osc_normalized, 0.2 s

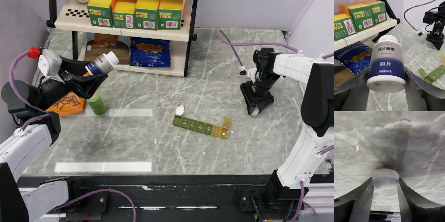R 325 -324 16, 0 -1 -100, 25 -97 1, 38. L 323 214 271, 61 -77 16, -79 -62 2, 50. Camera -52 32 755, 45 -2 -89, -1 -100 2

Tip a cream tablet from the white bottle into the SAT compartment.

[0.000, 0.000, -0.017, 0.000, 0.000, 0.000, 1.00, 0.000, 0.000, 0.000, 0.000, 0.000, 0.000, 0.81]
